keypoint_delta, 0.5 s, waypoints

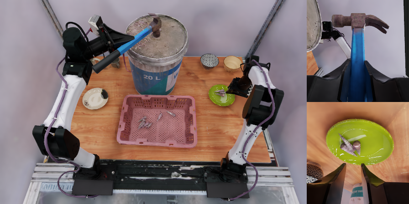R 402 888 601, 0 99 14, -47 13 -88, 28. L -91 479 549, 87 -10 49, 0 -98 -20, 25. Camera 968, -2 86 51, 100 2 0

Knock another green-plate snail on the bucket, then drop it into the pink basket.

R503558513493507468495496477 L500500500500524505499476495
